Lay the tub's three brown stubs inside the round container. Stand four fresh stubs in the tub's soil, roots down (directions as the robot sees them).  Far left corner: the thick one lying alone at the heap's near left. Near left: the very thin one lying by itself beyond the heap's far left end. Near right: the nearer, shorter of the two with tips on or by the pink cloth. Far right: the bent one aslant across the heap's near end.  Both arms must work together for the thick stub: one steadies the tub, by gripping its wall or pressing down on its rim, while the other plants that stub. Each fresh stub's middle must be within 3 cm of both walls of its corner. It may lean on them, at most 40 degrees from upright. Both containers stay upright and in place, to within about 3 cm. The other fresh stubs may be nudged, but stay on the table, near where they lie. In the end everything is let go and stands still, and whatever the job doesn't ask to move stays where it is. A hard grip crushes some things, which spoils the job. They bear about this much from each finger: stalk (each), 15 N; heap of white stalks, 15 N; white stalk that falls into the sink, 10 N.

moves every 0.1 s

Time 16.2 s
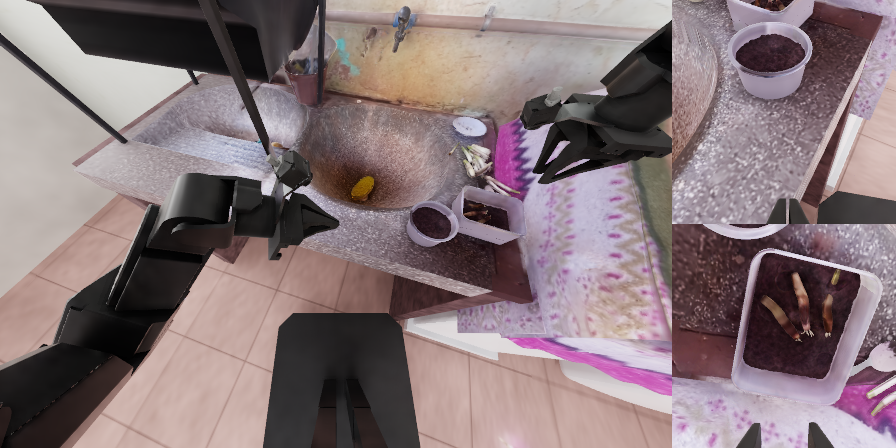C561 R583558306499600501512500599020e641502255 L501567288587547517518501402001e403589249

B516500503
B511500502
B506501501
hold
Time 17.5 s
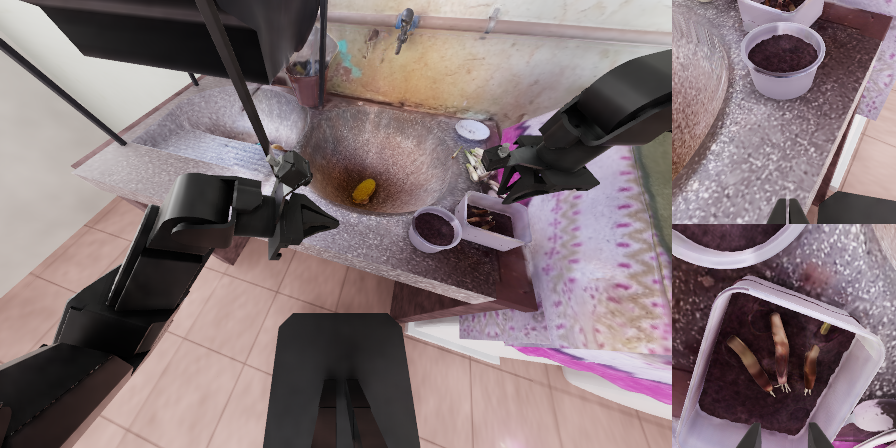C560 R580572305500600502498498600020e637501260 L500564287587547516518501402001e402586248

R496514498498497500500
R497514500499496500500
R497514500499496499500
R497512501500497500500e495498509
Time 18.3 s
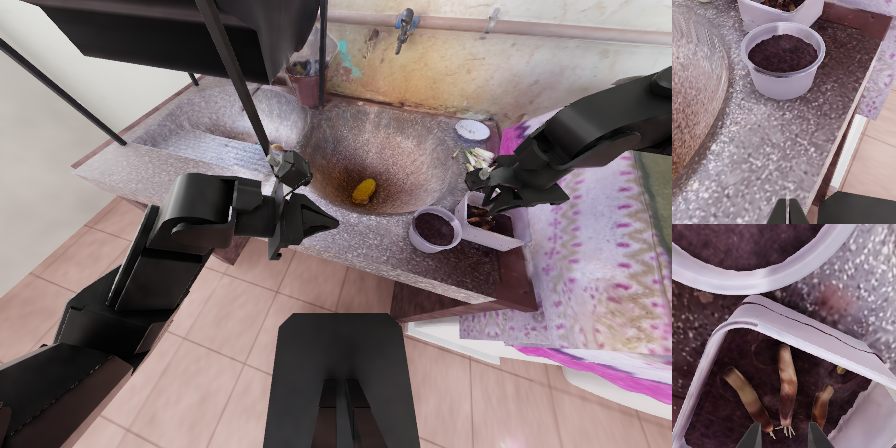C560 R578580305500600501491499600020e636502265 L500564287587547516518501402001e402586248

R498506502500498500500
R499506500
R499503500
R499502501
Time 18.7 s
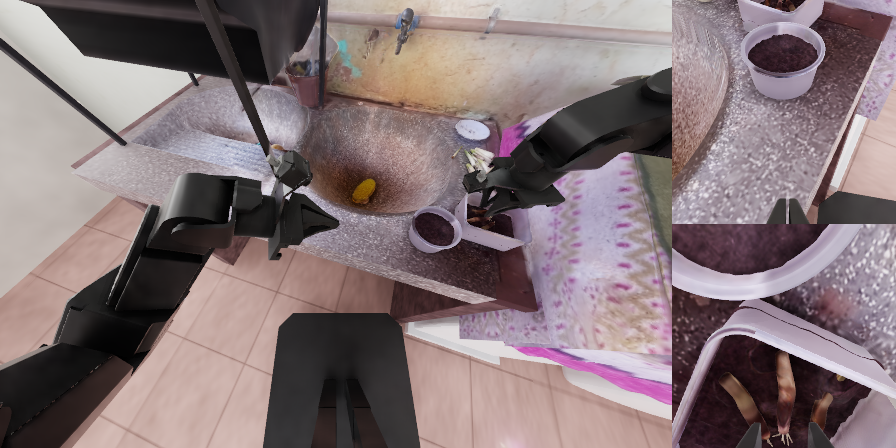C560 R578581305500600501490499600020e635502265 L500564287587547516518501402001e402586248

R499502501
R499501501
R499502500
hold
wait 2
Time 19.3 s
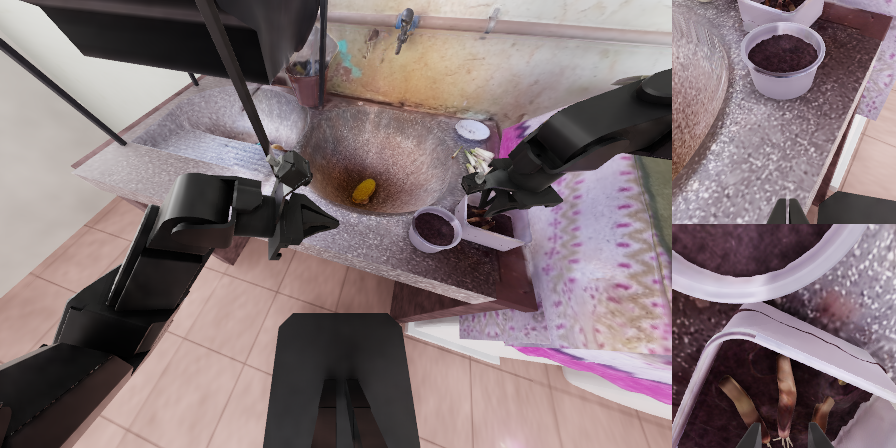C560 R578582305501600501490499599020e635503266 L500564287587547516518501402001e402586248

hold
R501507501
R502514501500499500500
R503516500
R502512500
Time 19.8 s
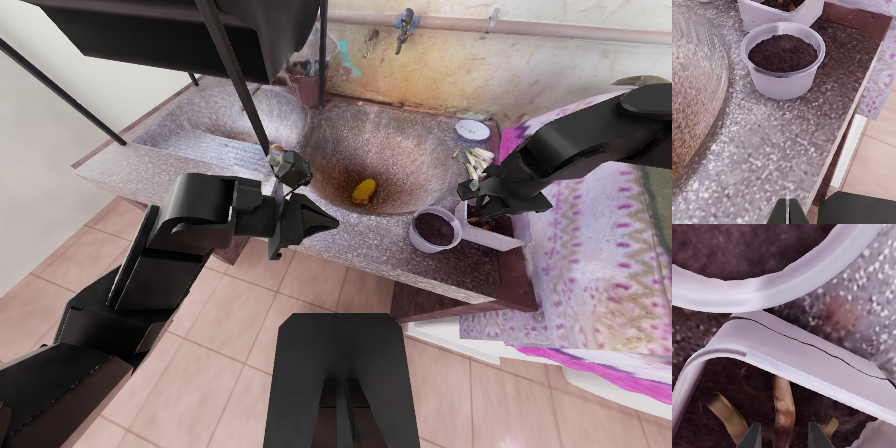C560 R579587305500600501488499599020e635505267 L500564287587547516518501402001e402586248

R501509500
R500508500
R500507500
R501506500
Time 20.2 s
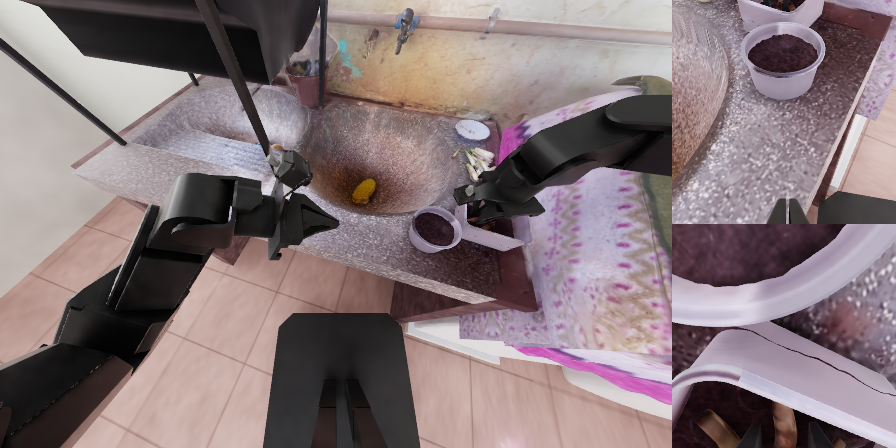C560 R579590305501600500488500599020e634506268 L500564287587547516518501402001e402586248

R500507500
R500507500
R500505500
R500503499
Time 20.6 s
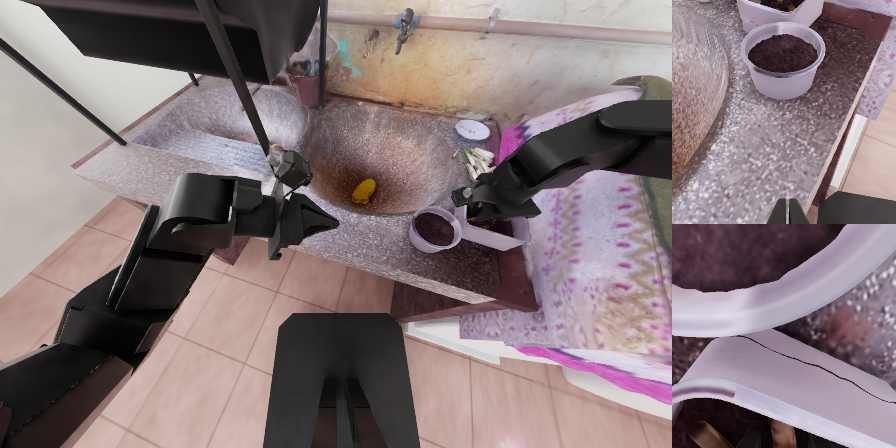C560 R579591306500600501488499599020e634507268 L500564287587547516518501402001e402586248

R500503499
R500502499
R500502499
R500502499
R500502499
R500502499
R500501499
R500499499
R500500499500500500488
R500500500500500500488
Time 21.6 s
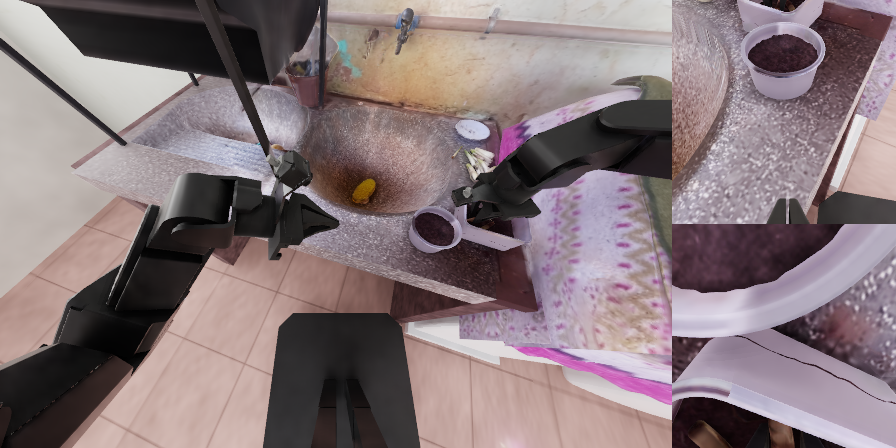C560 R579591306500600501488499599010e634507268 L500564287587547516518501402001e402586248

R500500499499500500495
hold
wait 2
R500495499
R500490499
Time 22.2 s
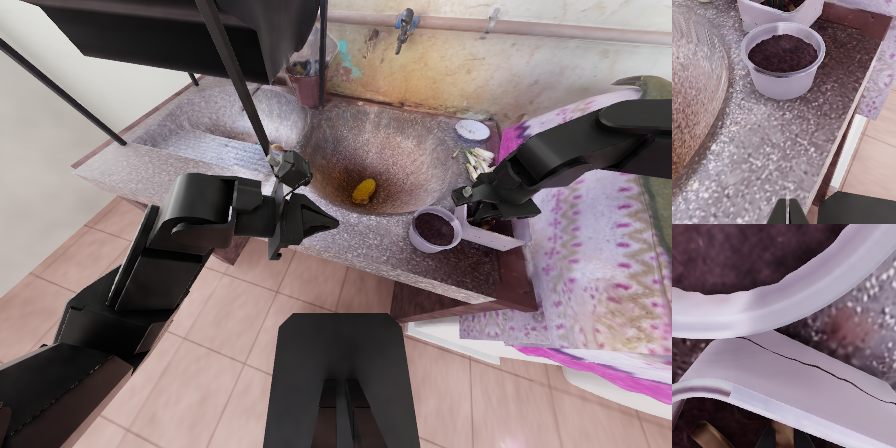C560 R579591305500600500489500599007e634506268 L500564287587547516518501402001e402586248

R500473501
R500458502
R501468505504499500500
R501487500503499501500
